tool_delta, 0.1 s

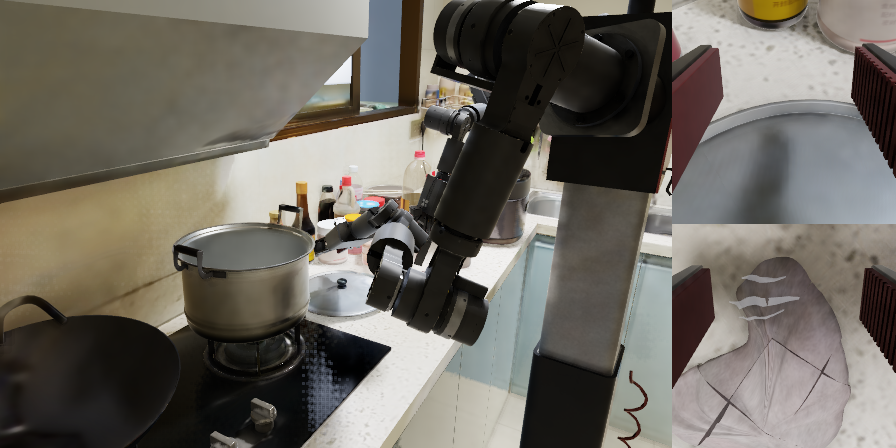R 205 486 1189, -31 95 -9, -27 1 96, 60. L -21 464 1179, -32 53 78, 92 0 38, 54. Camera 529, 0 31 95, 100 0 0

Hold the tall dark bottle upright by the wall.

R500500500500500500502 L558497523509511498502
